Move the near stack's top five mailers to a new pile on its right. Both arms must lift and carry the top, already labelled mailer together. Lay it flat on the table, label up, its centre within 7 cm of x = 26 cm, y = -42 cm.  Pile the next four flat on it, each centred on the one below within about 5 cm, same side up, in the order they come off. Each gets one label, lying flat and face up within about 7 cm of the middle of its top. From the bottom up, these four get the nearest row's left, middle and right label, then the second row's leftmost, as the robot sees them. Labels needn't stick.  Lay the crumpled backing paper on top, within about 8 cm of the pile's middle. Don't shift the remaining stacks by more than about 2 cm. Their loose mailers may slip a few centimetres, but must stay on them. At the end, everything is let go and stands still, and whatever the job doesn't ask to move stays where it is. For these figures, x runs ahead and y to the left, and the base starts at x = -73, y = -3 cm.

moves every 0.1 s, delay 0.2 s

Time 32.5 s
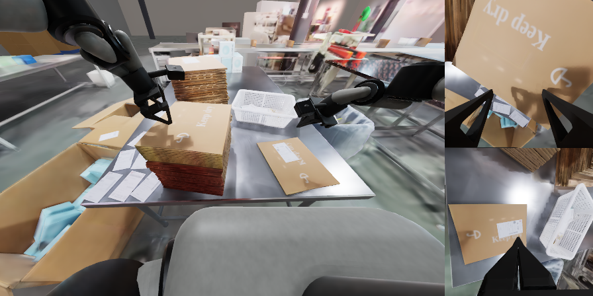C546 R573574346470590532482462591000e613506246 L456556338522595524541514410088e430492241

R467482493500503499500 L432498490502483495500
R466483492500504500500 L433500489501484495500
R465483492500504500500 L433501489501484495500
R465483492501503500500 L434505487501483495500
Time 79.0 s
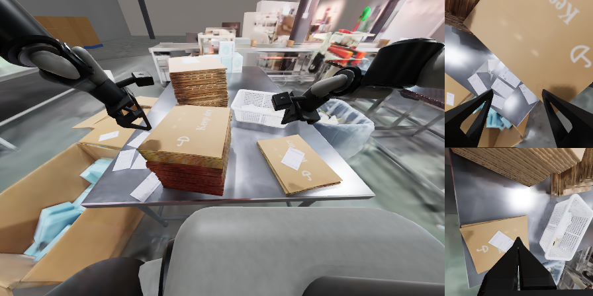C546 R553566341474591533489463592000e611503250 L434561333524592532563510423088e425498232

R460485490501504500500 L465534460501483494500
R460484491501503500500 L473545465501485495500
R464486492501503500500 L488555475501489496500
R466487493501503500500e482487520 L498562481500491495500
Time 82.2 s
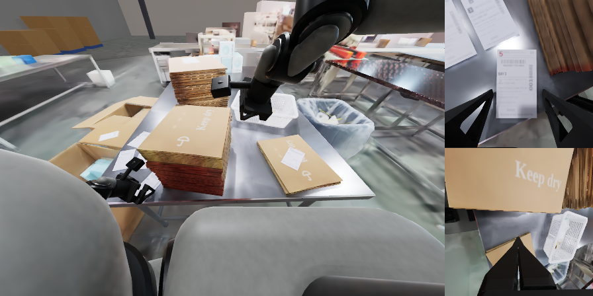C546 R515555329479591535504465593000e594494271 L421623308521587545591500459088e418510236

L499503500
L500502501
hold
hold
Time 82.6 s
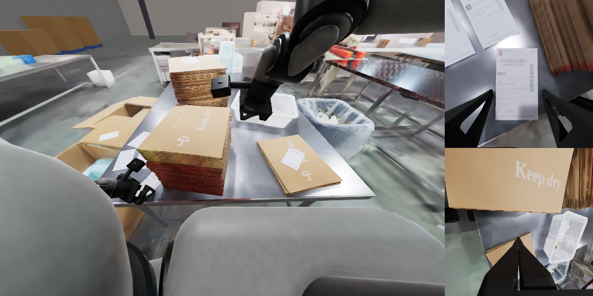C546 R516555329479591535504465593000e594494271 L420625308520587545591500459088e418510238

hold
hold
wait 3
L499501499500500500481
L499501499500500500481
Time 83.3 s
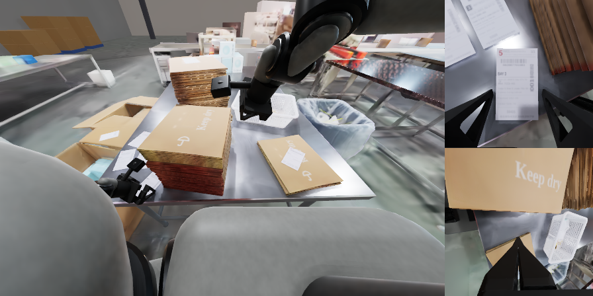C546 R515555329479591535504465593000e594494271 L421625309521587545591500459088e418510238

L499501499500500499489
L499502498499500499495
L499501497499500500495
L500501498499500500495
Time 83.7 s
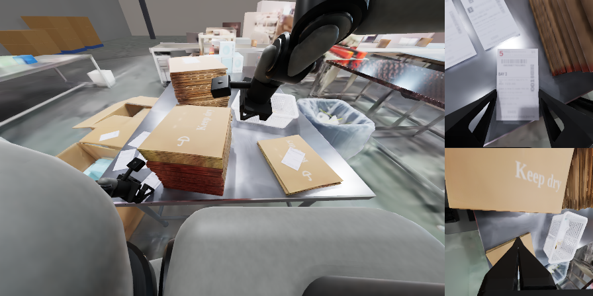C546 R515555329479591535504465593000e594494271 L420625309521586546591500458074e418510238

L500501498499500500505
L500501497
L500501497
L500501497
L495492494
L489484490
L482469486
L479456490
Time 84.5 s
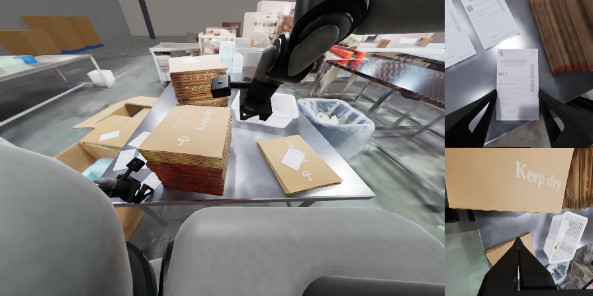C546 R515555329479591535504465593000e594494271 L420625309521587545591500458074e418510238

L486440497503501500500
L494431502503501500500
L500424509505502500500
L500426506504502500500
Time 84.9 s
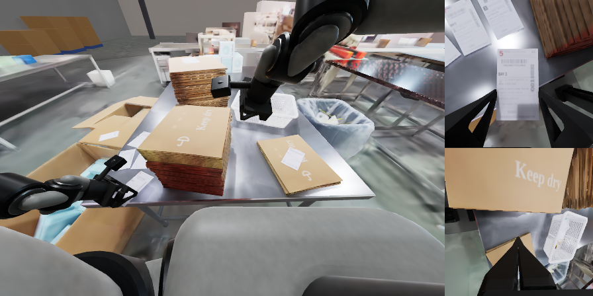C546 R515555329479591535504465593000e594494271 L413609301522589541591497458074e422507219

L500429503e513502469
L501428504503501501500e510500478
L509434507502502501500
L517440509500502500500
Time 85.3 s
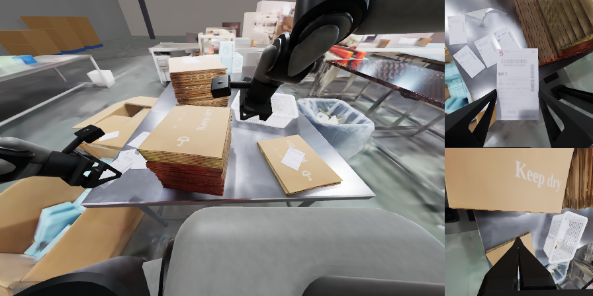C546 R515555329479591535504465593000e594494271 L414581304523587543590499456074e428508204

L532448524501510500500
L546460533501517500500
L556481537500519499500
L556491538500517499500
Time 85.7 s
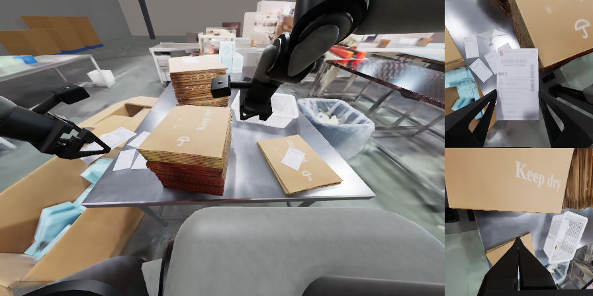C546 R515555329479591535504465593000e594494271 L421560309525587542587499450074e427506205

L555497540500516500500
L555497541500516501500
L555496541501515500500
L555498540501515500500
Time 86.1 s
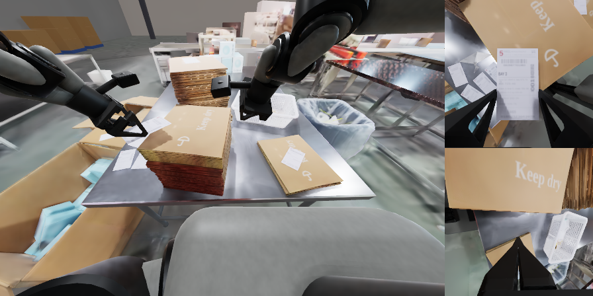C546 R515555329479591535504465593000e594494271 L440558321534588534575497434074e423502220

L548501536501514500500
L544505532500514499500
L531513522500509499500
L521519514501505500500
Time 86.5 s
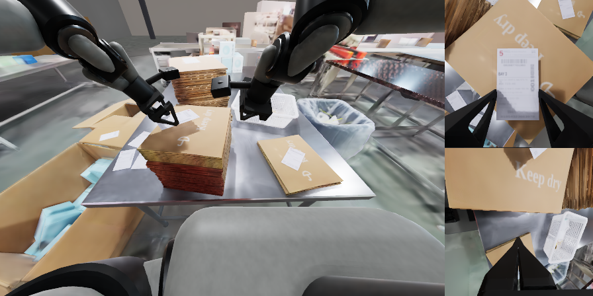C546 R515555329479591535504465593000e594494271 L461560338539588525559497420074e422499243

L509517507
L504513503
L502505502
L502499502
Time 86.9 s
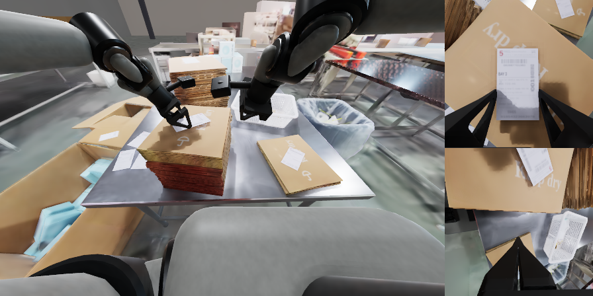C546 R515555329479591535504465593000e594494271 L468566343541588523554496416074e422501252

L502496501
L503496501
L502496501
L501496501
L501497501
